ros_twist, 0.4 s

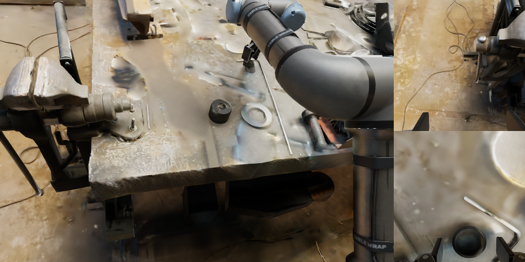R 792 -555 36, 0 0 -100, 52 -85 0, 65. L 374 379 375, 48 1 -88, 2 -100 0, 88. Camera 75 -2 712, 52 -29 -80, -30 -94 15

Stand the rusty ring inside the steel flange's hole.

right_twist: {linear: {x: 0.000, y: 0.000, z: -0.011}, angular: {x: 0.00, y: 0.00, z: 0.00}}
right_gripper: {position: 0.066}
left_twist: {linear: {x: 0.000, y: 0.000, z: 0.000}, angular: {x: 0.00, y: 0.00, z: 0.00}}
left_gripper: {position: 0.088}
